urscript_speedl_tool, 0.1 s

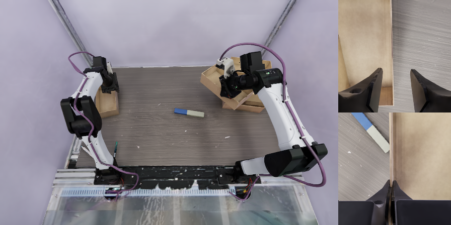R 227 598 435, -40 78 49, 78 0 63, 3. L -345 750 575, -8 88 47, 98 -2 21, 42. Camera 856, -2 87 49, 100 3 0

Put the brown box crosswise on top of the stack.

speedl(in_tool([0.087, 0.308, 0.005, -0.69, 0.18, 0.77]), a=5) # right
rq_move(255) # right
speedl(in_tool([0.003, 0.003, 0.000, 0.00, 0.00, 0.00]), a=5) # left
rq_move(135) # left
